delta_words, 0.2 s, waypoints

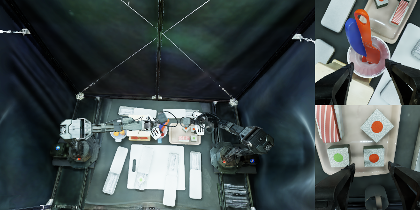R 282 1181 386, -13 99 -1, 2 1 100, 52. L 25 1064 352, 44 86 25, 48 1 -88, 52. Camera 1234, 2 90 43, 100 -2 0

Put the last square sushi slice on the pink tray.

R left 27 up 22 near 17 tipaway 1 ccw 3 tipleft 3 open 1 L left 11 up 5 near 4 tipaway 0 open 1
